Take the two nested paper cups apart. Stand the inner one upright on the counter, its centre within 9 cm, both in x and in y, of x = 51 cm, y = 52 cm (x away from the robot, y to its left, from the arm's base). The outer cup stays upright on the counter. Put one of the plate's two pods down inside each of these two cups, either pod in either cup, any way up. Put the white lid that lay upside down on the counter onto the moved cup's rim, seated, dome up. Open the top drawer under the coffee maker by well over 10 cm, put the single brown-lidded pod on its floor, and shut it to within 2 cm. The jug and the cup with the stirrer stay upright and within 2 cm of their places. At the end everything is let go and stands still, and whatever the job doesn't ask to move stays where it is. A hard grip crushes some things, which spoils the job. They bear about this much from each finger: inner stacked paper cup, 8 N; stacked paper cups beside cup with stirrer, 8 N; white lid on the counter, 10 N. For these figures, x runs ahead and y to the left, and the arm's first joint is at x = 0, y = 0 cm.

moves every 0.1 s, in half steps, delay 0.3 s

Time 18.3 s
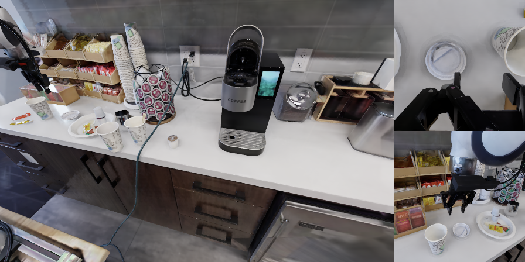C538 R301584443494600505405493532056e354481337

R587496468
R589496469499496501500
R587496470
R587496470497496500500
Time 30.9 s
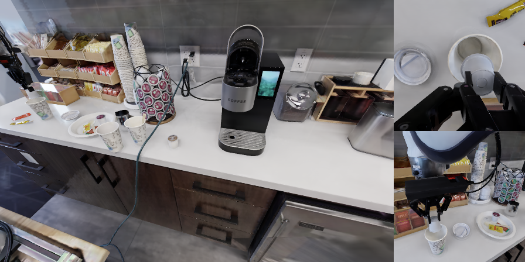C538 R275583448500600499405501531031e337497347

hold
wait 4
R500528492
R498556486
R496566484
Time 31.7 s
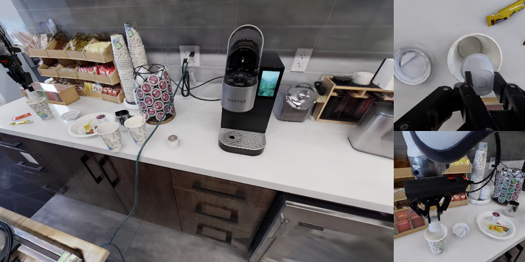C538 R275583448500600499405501531031e337497347

R496576490
R496570496
R496562498
R496542501
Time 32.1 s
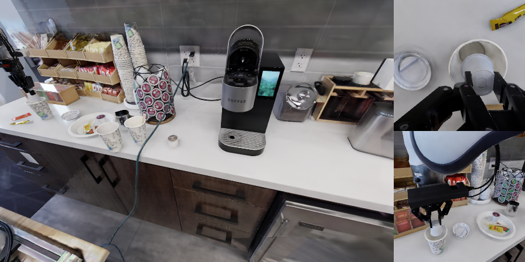C538 R275589446501600498405502530031e337498347

R496536501
R494530503506502503490
R494530503506502503490
R496528501
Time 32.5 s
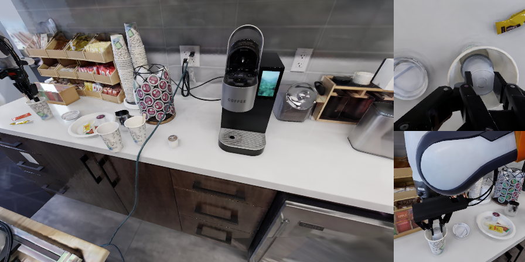C538 R276597446501600497404502529031e337500348

R496528501
R496526501
R494526500
R494524500
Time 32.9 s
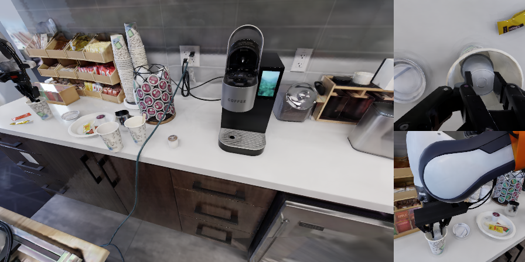C538 R276601446501600498404502528031e337501349

R494518500
R494512503
R494508503
R494506503
